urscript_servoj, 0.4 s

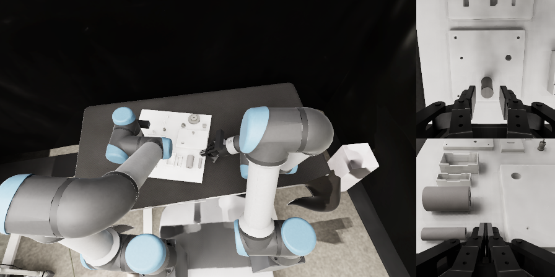R joints -187 -62 140 -176 -38 -80, 437 29 27, 18 77 -61, 98 -22 1, 1. L joints -190 -85 128 -133 -90 3, 441 305 81, 0 0 -100, -23 -97 0, 28. Camera -118 43 1085, 51 -3 -86, -10 -99 -2
servoj([-3.2569, -1.0895, 2.4435, -3.0664, -0.6685, -1.4027]) # right
rq_move(251) # right
servoj([-3.3187, -1.4838, 2.2318, -2.3209, -1.5773, 0.0518]) # left
rq_move(170) # left

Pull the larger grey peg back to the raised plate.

servoj([-3.2603, -1.0879, 2.4434, -3.0632, -0.6733, -1.4042]) # right
rq_move(255) # right
servoj([-3.3176, -1.4358, 2.2572, -2.3937, -1.5771, 0.0531]) # left
